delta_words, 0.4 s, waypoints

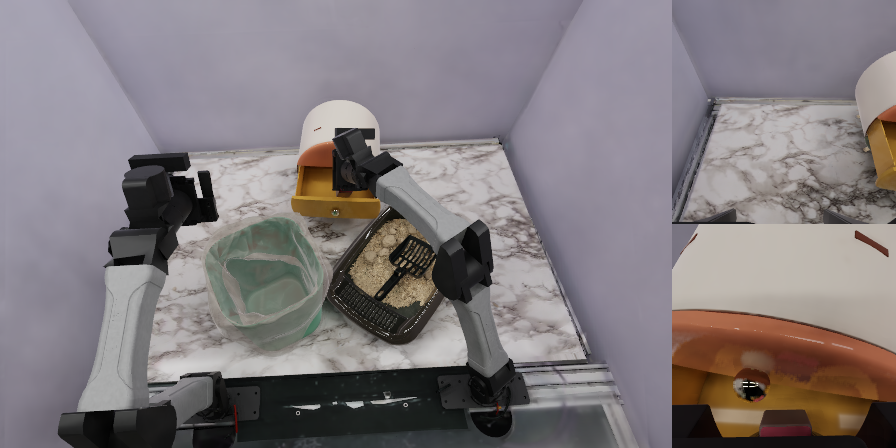R 10 773 612, -22 70 68, 98 16 14, 35. L -305 631 452, -5 49 87, 100 0 6, 73. Camera 925, -1 84 54, 100 1 0

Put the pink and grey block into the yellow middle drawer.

R left 4 down 8 away 1 cw 1 close 12 L right 0 tipaway 0
